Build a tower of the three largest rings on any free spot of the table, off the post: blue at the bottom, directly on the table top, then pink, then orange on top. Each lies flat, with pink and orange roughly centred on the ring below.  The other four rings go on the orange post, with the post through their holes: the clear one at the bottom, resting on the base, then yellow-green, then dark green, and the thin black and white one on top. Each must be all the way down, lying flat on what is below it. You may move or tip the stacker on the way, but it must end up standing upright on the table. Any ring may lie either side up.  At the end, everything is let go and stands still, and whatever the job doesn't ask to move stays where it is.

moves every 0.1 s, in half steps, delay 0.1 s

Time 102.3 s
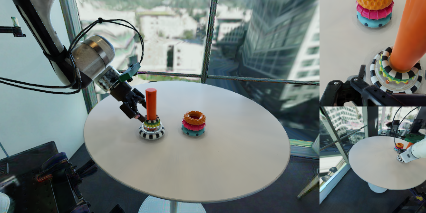C529 R487587387571569490485501401088e414448329

R401464488497504495500
R439470479497506495500
R469476470497506495500
R489482470496508497500
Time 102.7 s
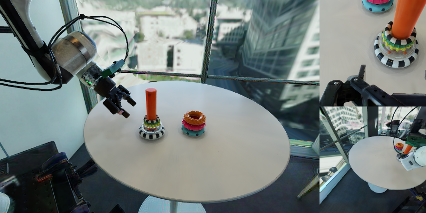C529 R473585390572569491486502401088e408446327

R495486469496508497500
R497488471496506497500
R497488473496506497500
R496488477496504497500
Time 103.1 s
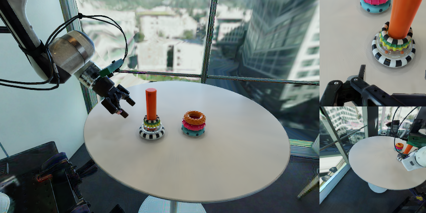C529 R473584389572569490485501401088e407445326

R497490485
R497492493
R498496498
hold
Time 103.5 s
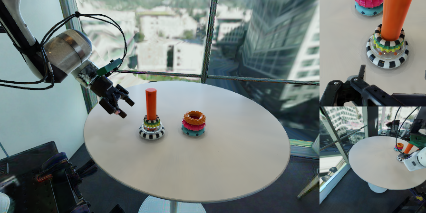C529 R472582386573568488483501401088e406444325

hold
R502504502
R502504502
R502504502
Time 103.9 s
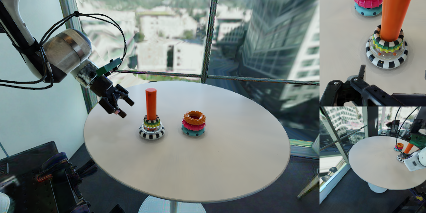C529 R472582386573568488483501401088e406444325

R501504504
R501504504
R501504504
R501504504
